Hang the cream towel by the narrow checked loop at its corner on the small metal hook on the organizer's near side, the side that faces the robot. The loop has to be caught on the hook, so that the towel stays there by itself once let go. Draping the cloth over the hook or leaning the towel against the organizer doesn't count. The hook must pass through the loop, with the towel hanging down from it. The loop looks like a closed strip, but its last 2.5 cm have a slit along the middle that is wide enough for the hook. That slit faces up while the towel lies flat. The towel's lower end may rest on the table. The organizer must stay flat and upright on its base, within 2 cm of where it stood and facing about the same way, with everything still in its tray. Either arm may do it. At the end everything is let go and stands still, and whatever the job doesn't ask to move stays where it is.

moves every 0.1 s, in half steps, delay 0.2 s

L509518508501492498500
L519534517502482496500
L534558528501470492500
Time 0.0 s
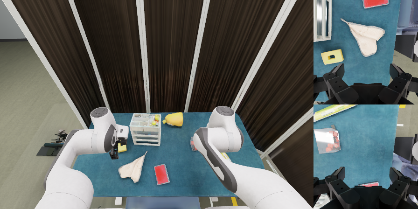C546 R566698352500600500502500400085e569613234 L441697352502600501504501400085e444612234

L546580535500462489500
L543578532498466490500
L544584534497464492500
L547584538498462490500
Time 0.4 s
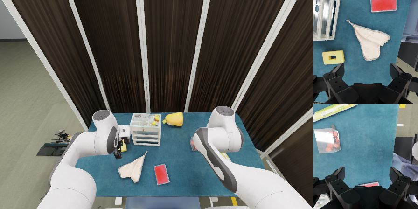C546 R566698352500600500502500400085e569613234 L445704356505600504519503402085e444611237

L542572533497466492500
L542578533498464490460
L545582537498462490460
L540574533500466491460
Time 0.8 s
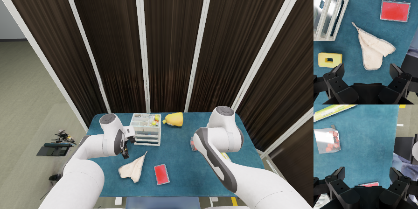C546 R566698352500600500502500400085e569613234 L451713360508600506535503406084e445608245

L541582531500464491472
L545586532500462491488
L540578528500466491500
L543584527500466491500
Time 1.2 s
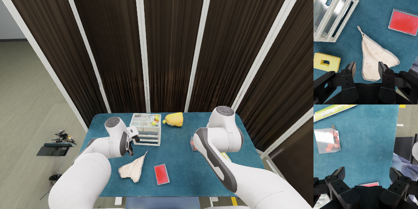C546 R566698352500600500502500400085e569613234 L455723365511599509551503414040e446606255

L544590530501464492500
L541584526501466492500
L544592525501466492500
L543598527501464492500
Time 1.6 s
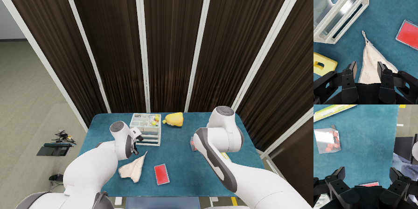C546 R566698352500600500502500400085e569613234 L460733369512598513564502423040e447605266

L539590526503466493500
L536588522501468494500
L533580519501470494500
L531570520501472494500
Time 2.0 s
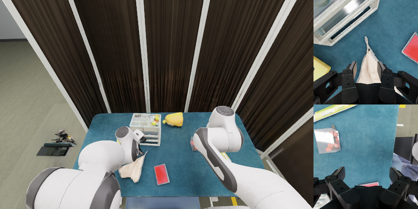C546 R566698352500600500502500400085e569613234 L465744373513598518575502434040e448605279

L528560521501476494500
L526552520500480496500
L521538516499486497500
L520534513501488498500
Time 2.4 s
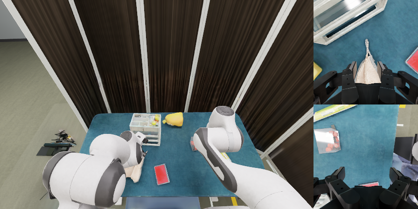C546 R566698352500600500502500400085e569613234 L467751375513597520582501443040e449607289

L519530512501488498500
L517530512502488496500
L518532510502488496500
L518534510501488498500
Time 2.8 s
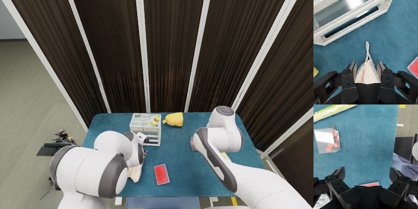C546 R566698352500600500502500400085e569613234 L468754376512597521585501447040e450609294

L513534510501492498500
L509530510499492497500
L509524508499494497500
L506520507
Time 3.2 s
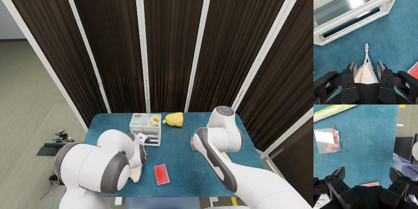C546 R566698352500600500502500400085e569613234 L470756376513597523587500450040e450610297

L503516508
L501516507
L501516507
L502516505
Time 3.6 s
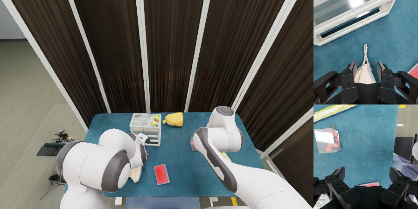C546 R566698352500600500502500400085e569613234 L471757377513597522587500451040e451610298

L500512504
L501508503
hold
hold
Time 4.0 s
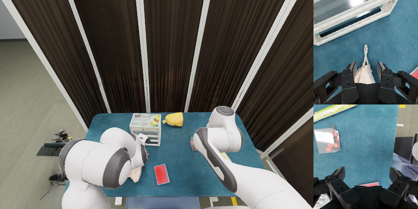C546 R566698352500600500502500400085e569613234 L471759377513597522588499452040e451611300

L498494499
L498494499
L499496497
L499496497
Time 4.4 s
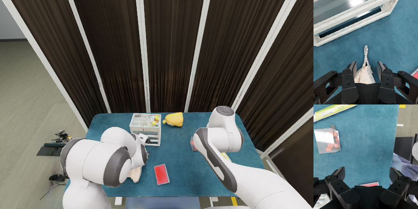C546 R566698352500600500502500400085e569613234 L471759378513597522587499451040e451612301

L499496497
L499496497
L499496497
L499496497
L501512503
L502524505
L501528507
L503538508
L504542511
L505544513
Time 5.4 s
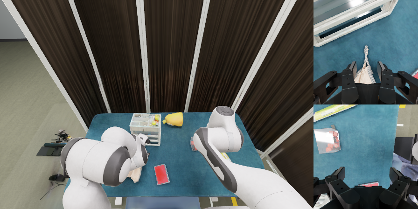C546 R566698352500600500502500400085e569613234 L471760378513596523587500451040e450612303

L507540514
L507538514
L507536514
L507536514
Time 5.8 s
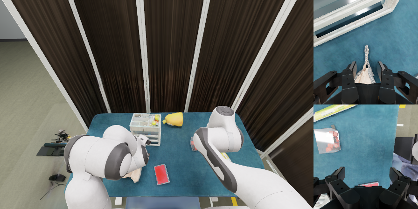C546 R566698352500600500502500400085e569613234 L471764378513597523587500451040e450614307

L506532511
L504526511500500500460
L503520508500500500460
L503516508500500500461
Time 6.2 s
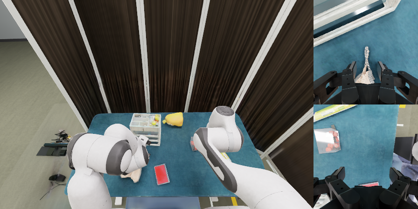C546 R566698352500600500502500400085e569613234 L471767379513597523587500451039e450616310

L504514506498500499476
L504514506498500499489
L504514506498500499489
L503512503498500499489
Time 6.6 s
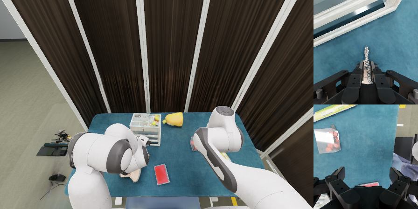C546 R566698352500600500502500400085e569613234 L472767379513597523587500451011e450617311

L501508503
L498506499
L498506499
L497506497
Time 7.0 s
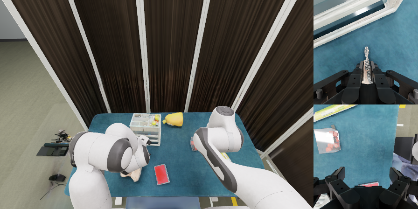C546 R566698352500600500502500400085e569613234 L472768380513596523587500451011e449617312

L499506497
L499506497
L499506497
L499506497
L499506497
L499506497
L499506497
L499506497
L499506497
L499506497
L499506497
L499506497
L499506497
L497482497503500499490
L495460496505500498490
L493416495511500494490
L491374492518498493490
L483334488524498491490
L474360480520500498490
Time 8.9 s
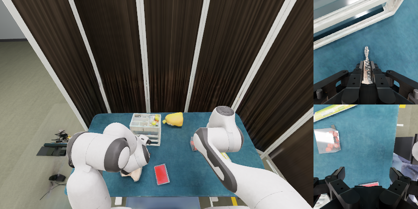C546 R566698352500600500502500400085e569613234 L474764382518595525588496452011e447615308

L468356469519502502490e606440285
L468352464521502502490
L468336464523502501490
L465338465524500504490
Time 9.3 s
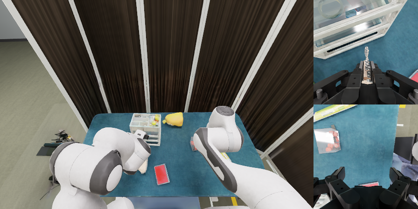C546 R566698352500600500502500400085e569613234 L474744383525590535588494453011e450609289

L464344463524498504490
L469380465523496501490
L479414469523494497491
L484448476531492489491
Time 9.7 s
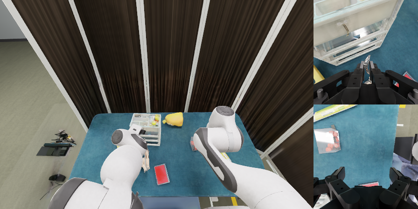C546 R566698352500600500502500400085e569613234 L471722383527585545587498451009e464607265

L488470482538496484491
L486480487542496483491
L483482493545496482491
L485480500547496483491
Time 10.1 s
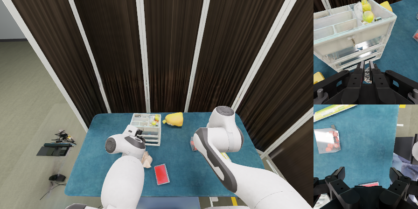C546 R566698352500600500502500400085e569613234 L470716384533572561589498454009e467609255

L489476504548498479491
L484476506550498480491
L480476506552496481491
L479490504540496487491
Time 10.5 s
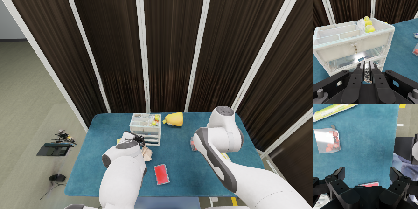C546 R566698352500600500502500400085e569613234 L471715386539552576590497456009e467609256

L479504504530498491491e499496528
L483524504519500495491e479488550
L487536505514502497491
L491544505508502497491
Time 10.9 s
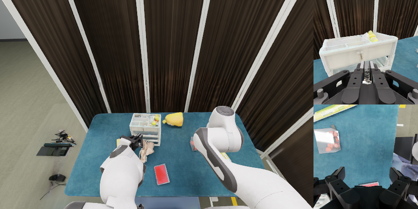C546 R566698352500600500502500400085e569613234 L468714388540535585591500458009e467609261

L492542503506502496491
L496534505506500496491
L498524506506500496491
L499518506505502498491
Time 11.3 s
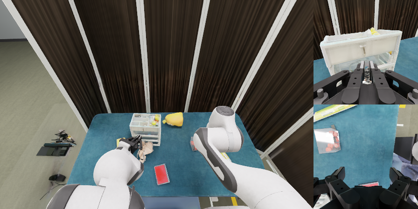C546 R566698352500600500502500400085e569613234 L466721388540533586591500458009e462607269

L500514504505502498491
L498514504507502499491
L497514501507502499491
L500510500
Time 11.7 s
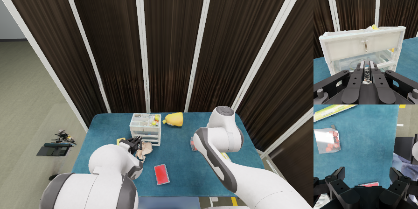C546 R566698352500600500502500400085e569613234 L466724390540532586591499458009e457606276

L500504500
hold
L502494496
L502494496
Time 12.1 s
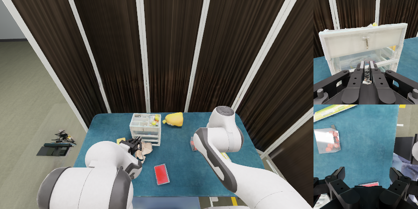C546 R566698352500600500502500400085e569613234 L466726390541531586591499458009e454606279

L502494494
L501496494
L499498493
L499500493
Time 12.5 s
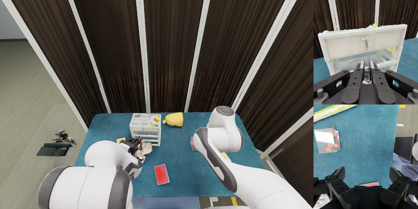C546 R566698352500600500502500400085e569613234 L466725391541529586590500457009e454606279

L499500493
L498498495
L499498497
L498496499
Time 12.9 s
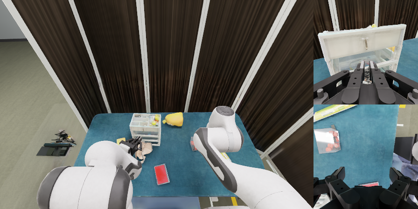C546 R566698352500600500502500400085e569613234 L466726390541529586590500457009e454606279

L498496499
L498496499
L496496500
L493498501
L491504505
L491510507
L492518508
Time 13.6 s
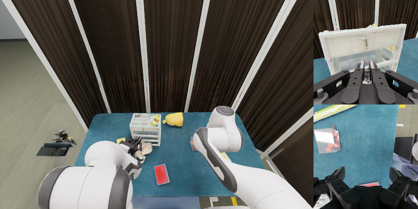C546 R566698352500600500502500400085e569613234 L465726390541529587590500457009e454606280

L497524507
L499530506
L504534506
L506536507495502496491
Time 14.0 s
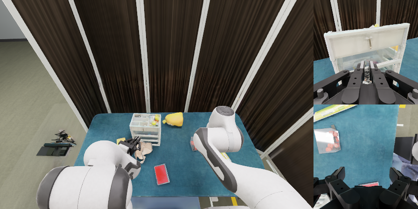C546 R566698352500600500502500400085e569613234 L463726390539529587591502458009e453606281

L505536509495502496491
L506528511
L505520513
L505516513
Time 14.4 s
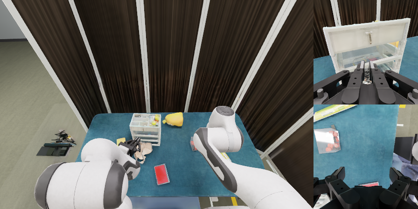C546 R566698352500600500502500400085e569613234 L463729389539529587591502458009e450606283

L505514513
L506514511
L506514511
L504514511
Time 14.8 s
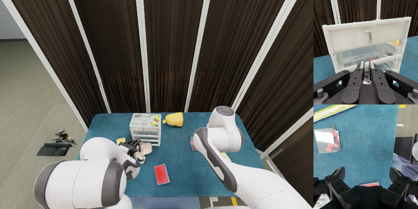C546 R566698352500600500502500400085e569613234 L463730390539529587591502458009e448606285

L501514507
L501512503
L500508500
L501502498
